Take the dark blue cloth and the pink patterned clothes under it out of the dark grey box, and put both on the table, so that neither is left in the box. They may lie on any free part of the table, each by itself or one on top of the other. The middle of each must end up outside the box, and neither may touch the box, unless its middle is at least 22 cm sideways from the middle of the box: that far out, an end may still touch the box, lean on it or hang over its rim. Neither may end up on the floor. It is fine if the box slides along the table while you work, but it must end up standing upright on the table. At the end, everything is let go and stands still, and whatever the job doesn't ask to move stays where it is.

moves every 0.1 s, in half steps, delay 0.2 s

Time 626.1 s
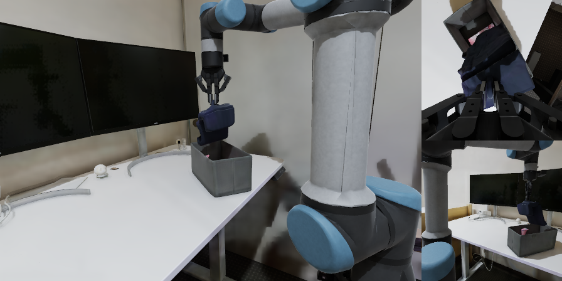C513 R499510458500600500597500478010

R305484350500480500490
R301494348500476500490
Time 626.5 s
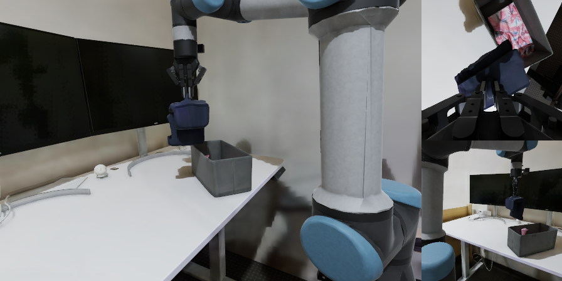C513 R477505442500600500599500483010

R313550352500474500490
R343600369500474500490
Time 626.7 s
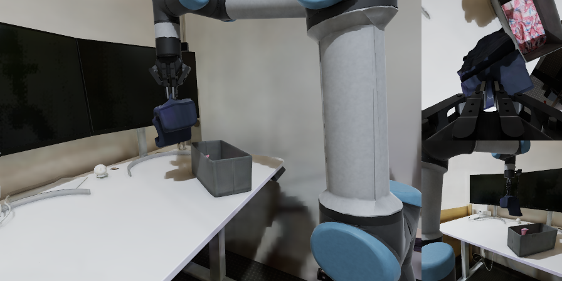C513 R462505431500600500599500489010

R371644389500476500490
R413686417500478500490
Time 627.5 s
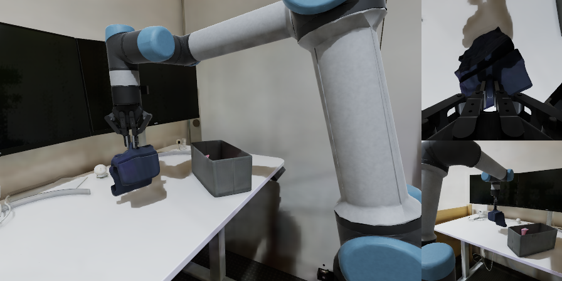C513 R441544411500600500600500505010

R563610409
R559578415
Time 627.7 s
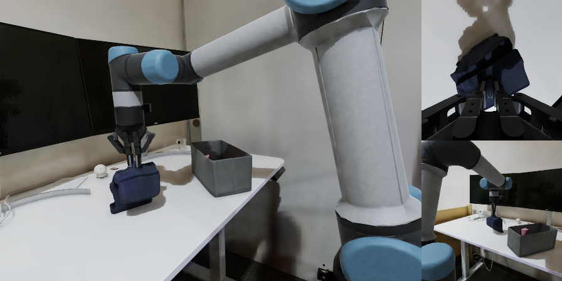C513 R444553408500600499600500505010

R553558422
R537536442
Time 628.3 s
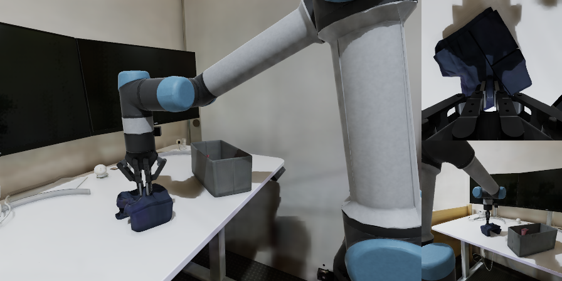C513 R452567396501600499600499505010

R500496496
R498496500
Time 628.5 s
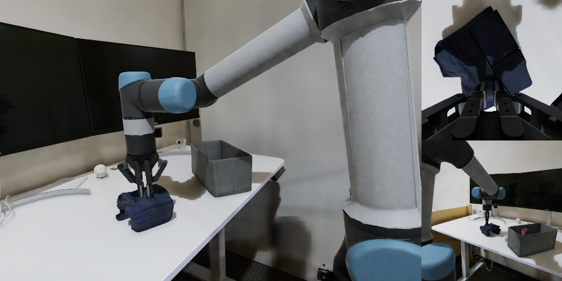C513 R453567395501600499600499506010

R498496502
R498498504
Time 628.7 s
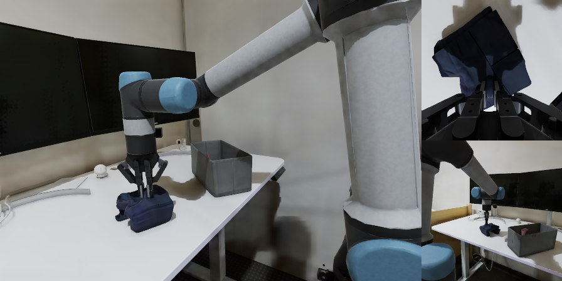C513 R453567394500600499600500506010

R498498504
R498498504
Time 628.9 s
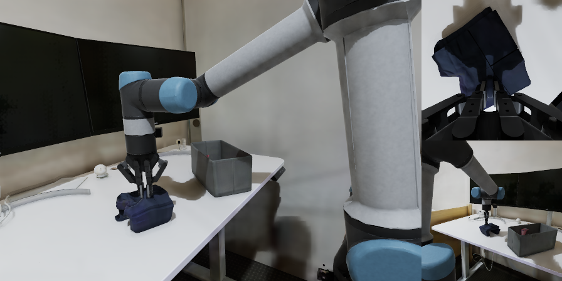C513 R453567394500600499600500506010

R498498504
hold
hold
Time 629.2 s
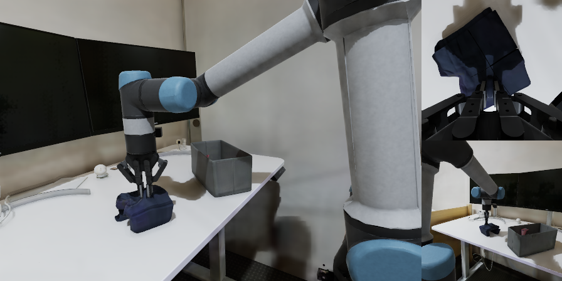C513 R453566394500600499600500506010

hold
R500504502
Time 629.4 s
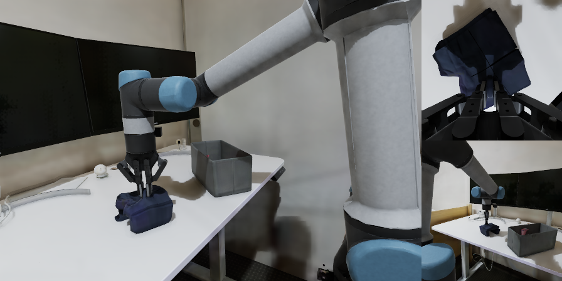C513 R453566394500600499600500506010

R500504502
R500504500
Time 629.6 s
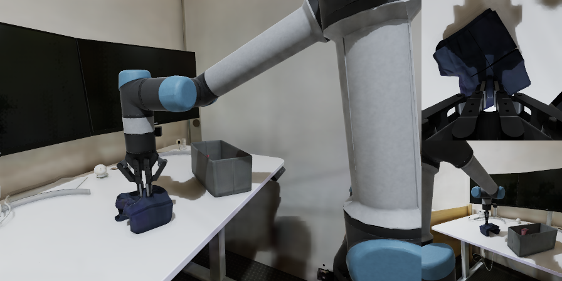C513 R453566394500600499600500506010

hold
hold
hold
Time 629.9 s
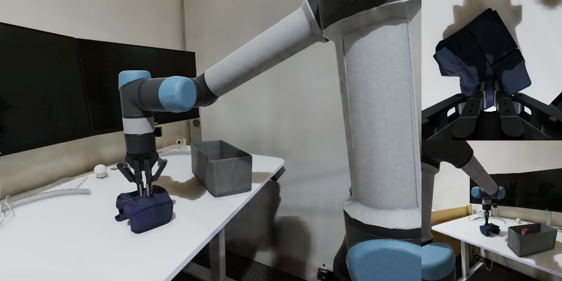C513 R453566395500600499600500506010

hold
hold
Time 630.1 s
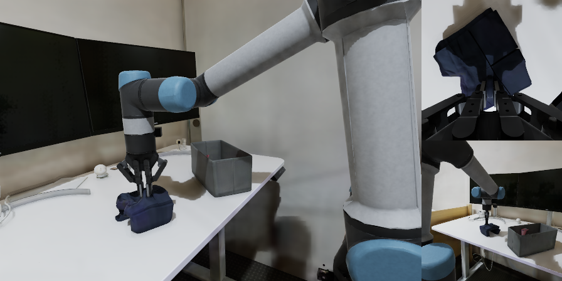C513 R453566395500600499600500506010

hold
R500498500502500500524
R502496500500500500524
R502474500500500500524
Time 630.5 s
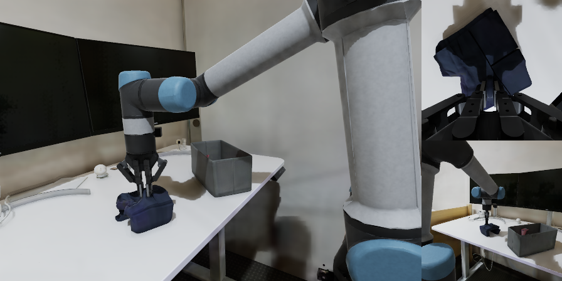C513 R453566395500600499600500506010

R502454498500500500524
R508402510500502500514
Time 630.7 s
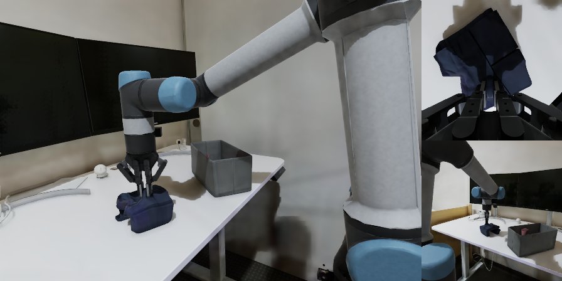C513 R453566395500600499600500506015

R514358520
R539340562502506502500
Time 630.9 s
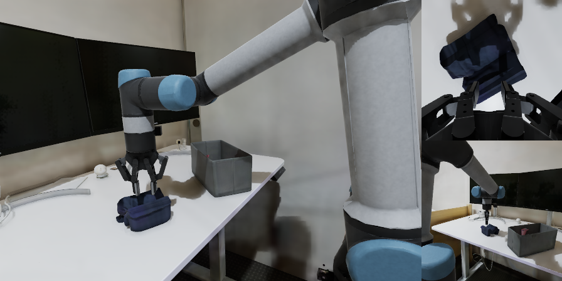C513 R453565395501600499600499506033

R563336599502510502500
R591372641502514502500
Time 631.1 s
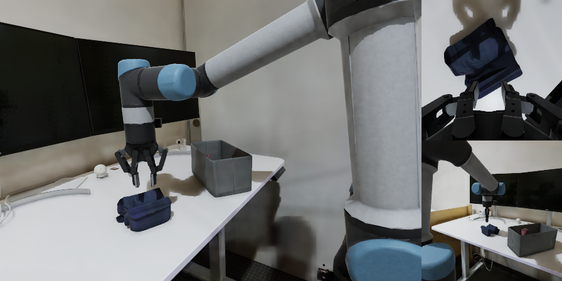C513 R453558396501600499600499505034

R612408673502516502500
R626442693500518500500
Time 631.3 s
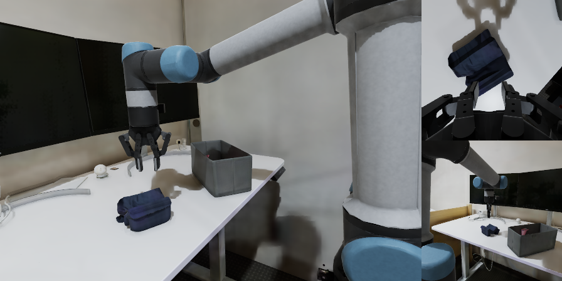C513 R456548401500600500600500503034

R634466703500520500500
R636478709500520500500
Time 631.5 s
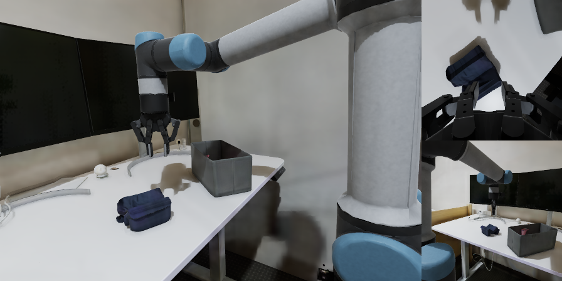C513 R462542411500600500600500500034

R638486711502522500500
R640490713502522500500
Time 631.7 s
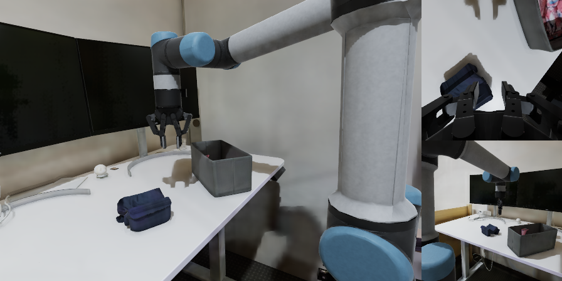C513 R470540423500600500600500496034

R640492713502522500500
R632496701500520500500
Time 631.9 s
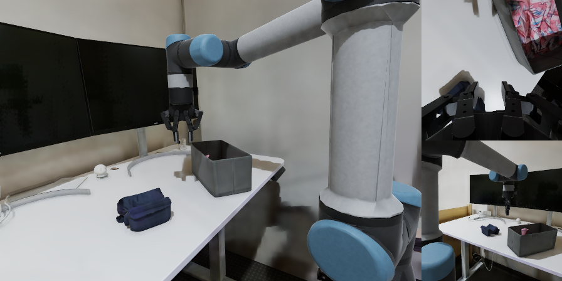C513 R478539436500600500600500491034

R622496687500518500500
R601498653500516500500
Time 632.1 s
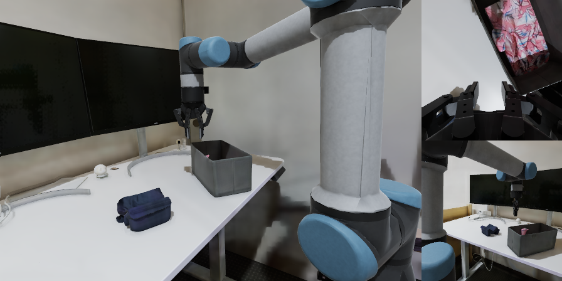C513 R486539449500600500599500487034

R581498621500514500500
R555498582500510500500
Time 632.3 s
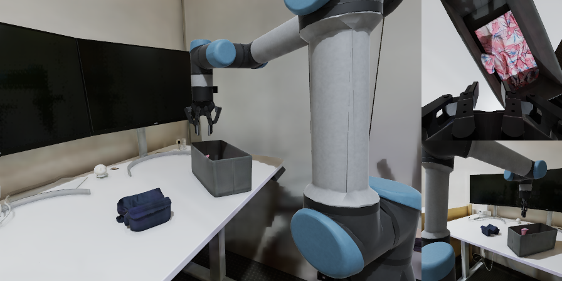C513 R493539460500600500598500483034

R534498550500506500500
R518500526
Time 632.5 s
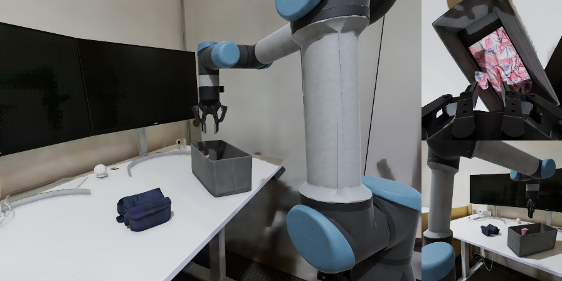C513 R499539468500600501598500480034

R510500512
R506500506
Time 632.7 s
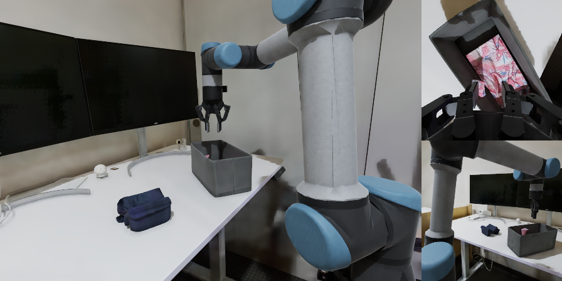C513 R501539472500600501598500478034

R504500504
R502498502
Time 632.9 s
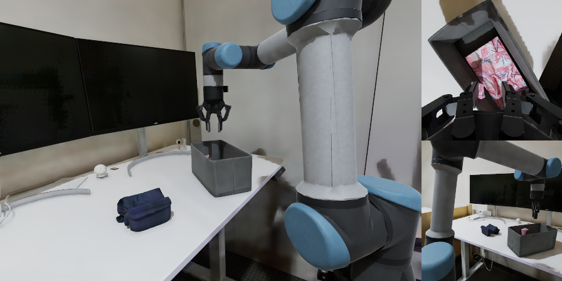C513 R502539473500600501597500478034

hold
hold
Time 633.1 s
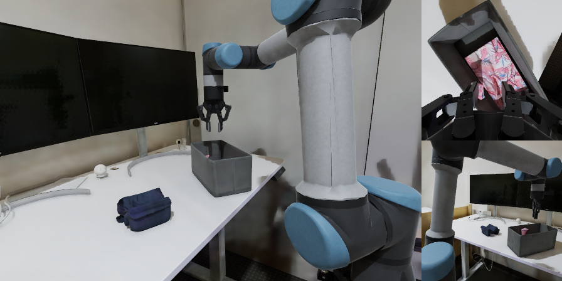C513 R502539473500600501597500478034

hold
hold
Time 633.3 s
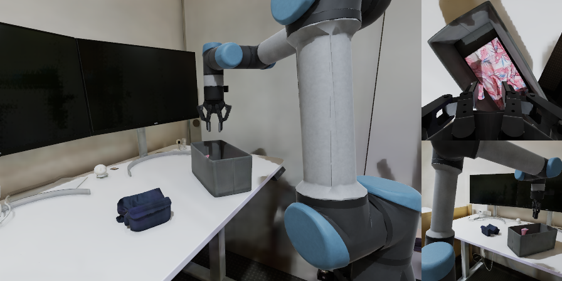C513 R502539473500600501597500478034

hold
R500528500
R500556500
R502604500
R504644500
R504664500
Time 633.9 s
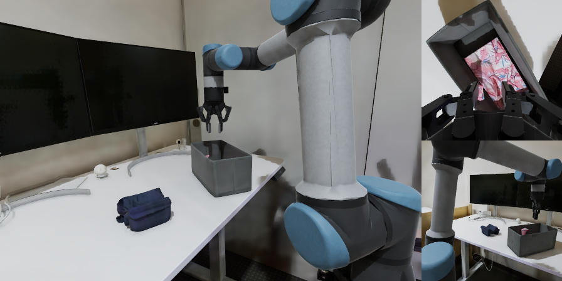C513 R502541473500600501597500478034

R504674500
R504652500
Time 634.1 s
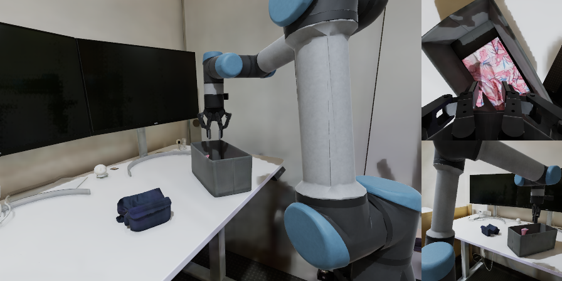C513 R502549473500600501598500478034

R504628498
R502598498
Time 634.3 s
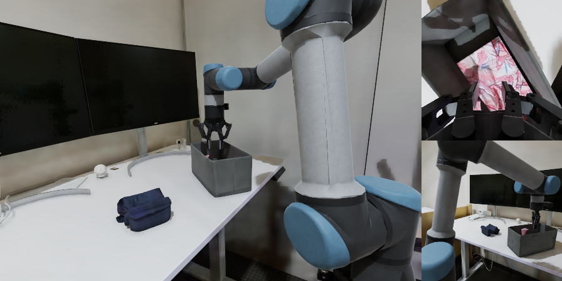C513 R502559474500600501598500478034

R502576498
R502550498500502500466
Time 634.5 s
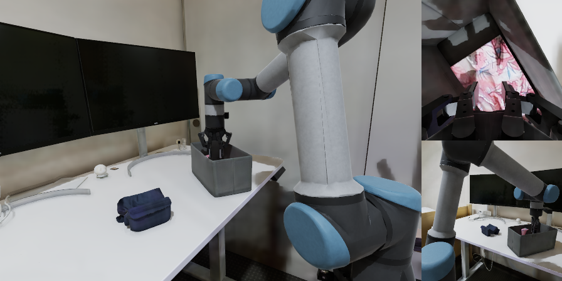C513 R502567474500600501598500478034

R502532496500502500466
R502520496500502500466
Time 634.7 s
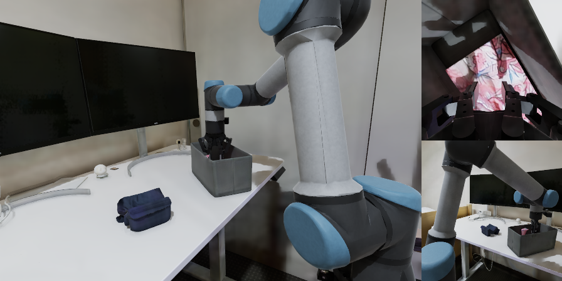C513 R502571474500600501598500478034

R502514496
R502512494498500500480
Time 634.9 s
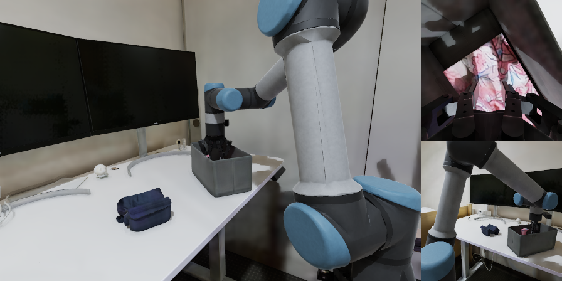C513 R502573474500600501597500478027

R502512494498500500491
R502510494496500500491
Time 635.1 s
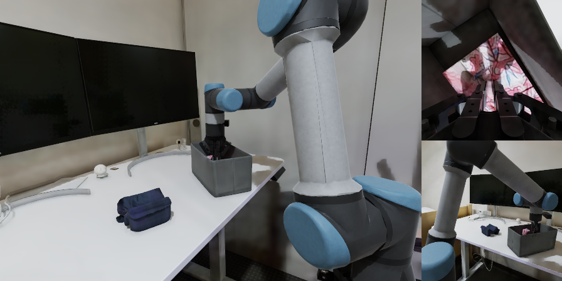C513 R502573474500600502597501477010

R502510494496500500491
R502510494
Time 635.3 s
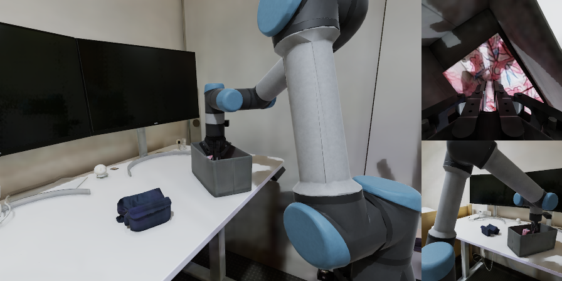C513 R502573474500600502597501477010

R502510494
R502510494
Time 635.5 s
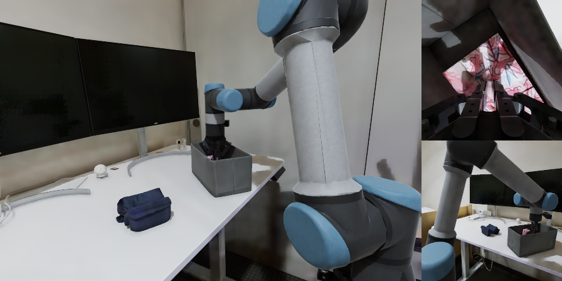C513 R502573474500600501597501477010

R502510494
R502510494
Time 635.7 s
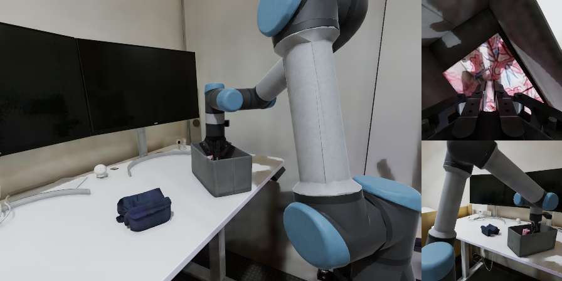C513 R502573474499600501597501477010

R502510494
R502510494
R502510494
R502510494
R502510494
R502510494
R502510494
R502490494
R502470494
R502422494
R502376496
R500326498
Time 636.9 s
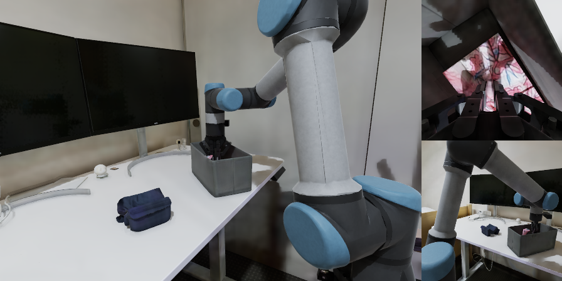C513 R502572474500600500597500477010

R500292500
R500268500
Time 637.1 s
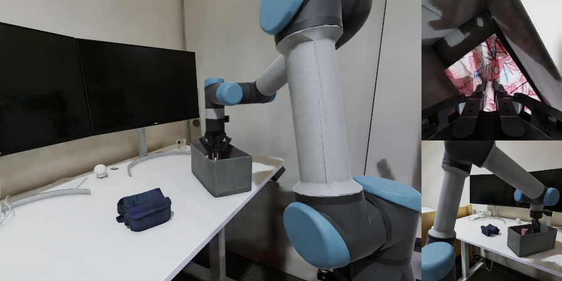C513 R502566474500600500597500477010

R500256500
R498250496
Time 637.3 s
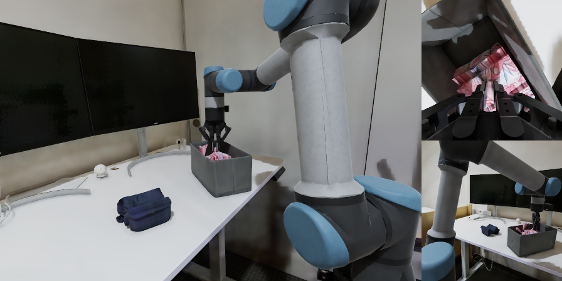C513 R502555474500600499597500477010

R498248492
R476274448
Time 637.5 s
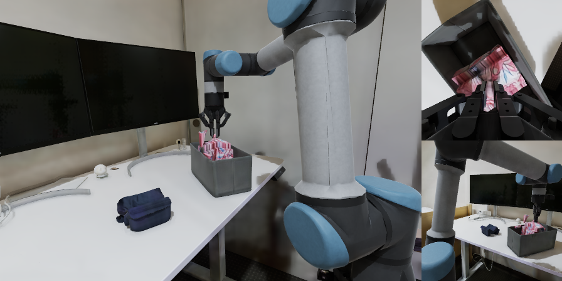C513 R502541474500600499597500477010

R453302406
R427358357
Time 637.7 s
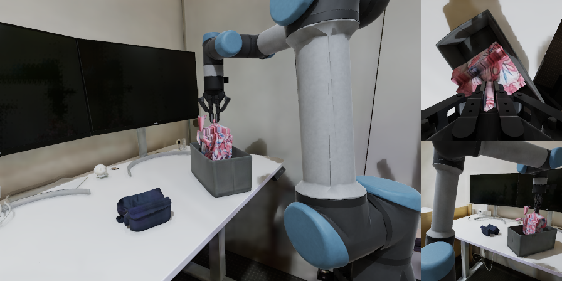C513 R502526474500600499597500477010

R408404323
R396442299
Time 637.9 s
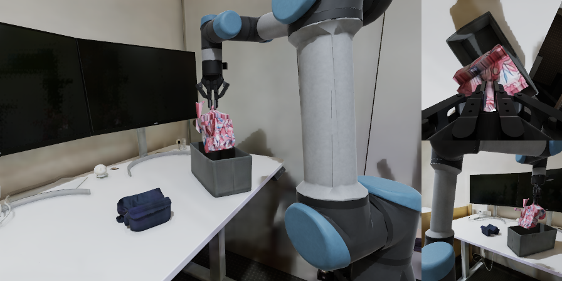C513 R500514470500600499597500477010

R390466287502496500491
R388480279502494500491
